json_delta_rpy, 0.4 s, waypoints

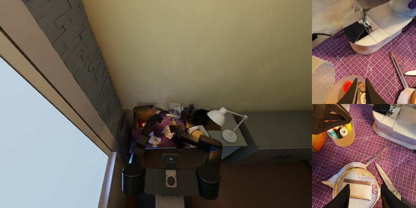R 509 -60 116, 64 27 -72, 40 -92 1, 40. L 627 37 86, 57 -49 -66, -65 -76 1, 10. Camera -95 61 1216, 63 3 -78, 3 -100 -2

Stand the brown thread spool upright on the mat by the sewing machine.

{"right": {"position": {"x": 18.0, "y": 24.6, "z": 1.7}, "rotation": {"roll": 3.1, "pitch": -4.8, "yaw": 6.6}, "grip": 0.36}, "left": {"position": {"x": 2.5, "y": 0.6, "z": 45.6}, "rotation": {"roll": -0.2, "pitch": -1.4, "yaw": 0.7}, "grip": 0.06}}
